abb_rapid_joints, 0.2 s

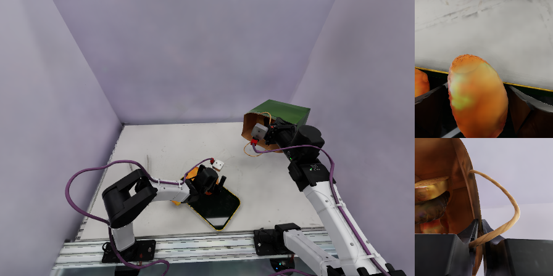R joints 4 55 55 -5 -7 -81, 360 -291 383, 98 20 -8, 12 -16 98, 8. L joints -57 109 53 15 -20 -14, 285 -41 30, 66 -41 -63, -54 -84 -2, 86. Camera -93 -3 819, 65 -3 -76, -4 -100 0
T_ROB_R: MoveAbsJ [4.0,54.9,55.4,-5.1,-7.1,-80.8], vmax, fine, tool0;
T_ROB_R: g_MoveTo 7.6;
T_ROB_L: MoveAbsJ [-56.9,108.5,52.5,14.7,-19.6,-14.4], vmax, fine, tool0;
T_ROB_L: g_MoveTo 86.4;

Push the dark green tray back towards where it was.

T_ROB_R: g_MoveTo 0.0;
T_ROB_L: MoveAbsJ [-56.8,110.4,54.3,15.0,-18.0,-13.8], vmax, fine, tool0;
